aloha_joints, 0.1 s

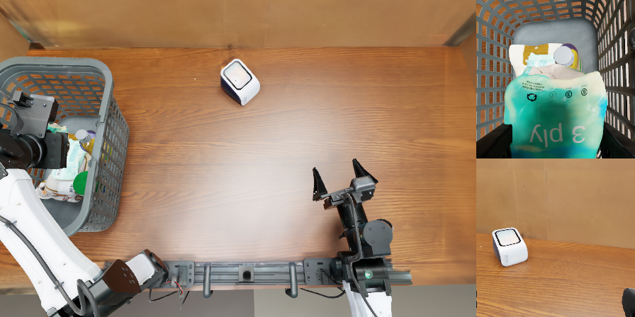R joints 3 0 0 -2 -8 -1, 242 -212 200, 98 20 0, 20 -98 1, 98. L joints 37 81 100 -80 8 40, 267 414 321, 47 17 -87, -4 -98 -22, 53. Camera 29 34 896, 33 -1 -95, -2 -100 0
[0.646, 1.421, 1.739, -1.389, 0.146, 0.691, 0.54, 0.050, 0.000, 0.008, -0.033, -0.147, -0.013, 1.00]

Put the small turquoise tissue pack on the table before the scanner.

[0.514, 1.366, 1.770, -1.371, 0.113, 0.584, 0.50, 0.050, 0.000, 0.008, -0.033, -0.147, -0.013, 1.00]
